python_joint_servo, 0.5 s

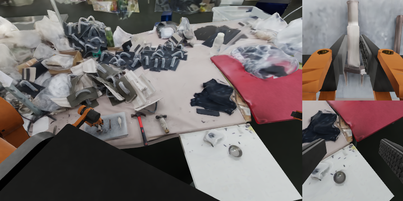R joints 134 -76 -83 -101 15 99 -6, 620 -393 443, 74 1 -67, 2 -100 1, 72. L joints -77 -80 87 -101 1 75 -40, 357 592 46, 22 19 -96, 64 -77 -1, 18. Torso joints 108. Base. Head 27 50. Camera 51 26 942, 58 29 -77, 44 -90 -1
right.servo_j([2.334, -1.319, -1.443, -1.768, 0.267, 1.727, -0.096])
right.gripper.move(0.072)
left.servo_j([-1.352, -1.394, 1.518, -1.755, 0.014, 1.315, -0.702])
left.gripper.move(0.018)
torso.move(0.108)
base.move(0.000, 0.000, 0.000)
head.move(0.470, 0.878)

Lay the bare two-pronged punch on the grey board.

left.servo_j([-1.352, -1.395, 1.518, -1.757, 0.014, 1.314, -0.702])
left.gripper.move(0.047)
head.move(0.468, 0.878)
